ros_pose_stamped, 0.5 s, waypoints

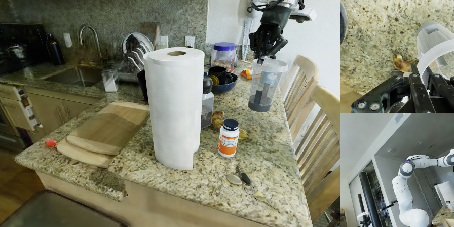R 565 -35 204, 6 22 -97, -97 22 -1, 12. Camera 238 571 395, 69 -50 -52, -60 -80 -3
pose: {position: {x: 0.5648, y: -0.0349, z: 0.2041}, orientation: {x: -0.620, y: 0.777, z: 0.068, w: 0.092}}
gripper: {position: 0.0125}

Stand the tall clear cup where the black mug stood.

pose: {position: {x: 0.6012, y: -0.0653, z: 0.1996}, orientation: {x: -0.634, y: 0.766, z: 0.069, w: 0.079}}
gripper: {position: 0.0000}
